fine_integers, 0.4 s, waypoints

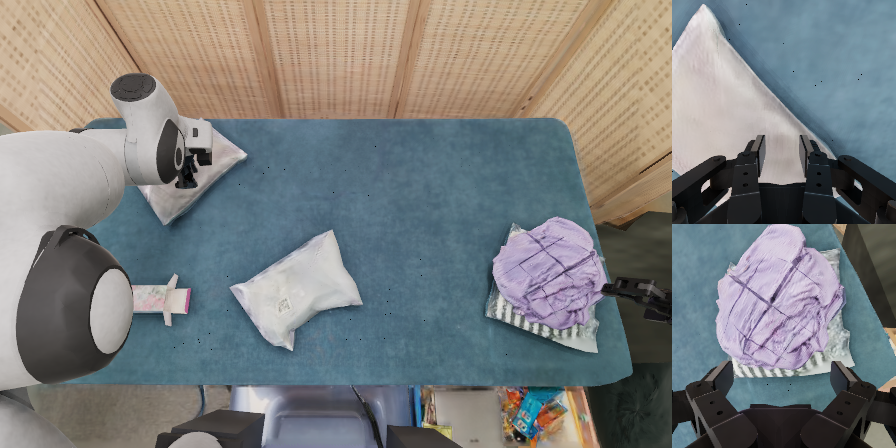R 370 -522 220, 23 14 -96, -35 -91 -22, 85. L 624 374 79, 4 9 -100, -98 -20 -6, 32. Camera 225 -13 873, 36 3 -93, 8 -100 0
37022,-52234,21965,-28841,5709,-3017,8499,62352,37386,7878,-23638,19232,417,3199

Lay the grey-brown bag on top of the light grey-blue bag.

36530,-52192,22839,-28819,5902,-2756,8482,65196,37974,8543,-23337,20189,79,3190
